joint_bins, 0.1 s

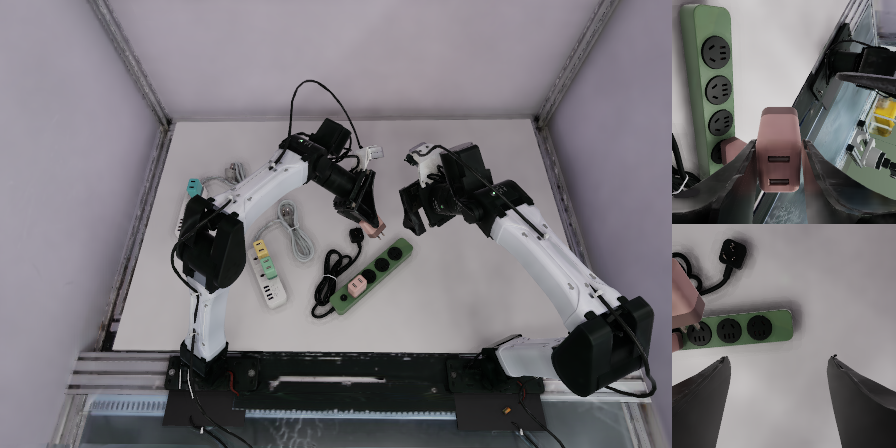R joints 23 76 68 -42 -11 -8, 301 -146 197, 51 43 -75, 60 -80 -4, 66. L joints -33 118 103 -52 49 -12, 295 -42 174, -20 -78 -60, -44 -48 76, 26. Camera -152 10 945, 49 3 -87, 1 -100 -3

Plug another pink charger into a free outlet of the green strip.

120 130 130 123 127 125 203 125 125 126 129 121 128 0
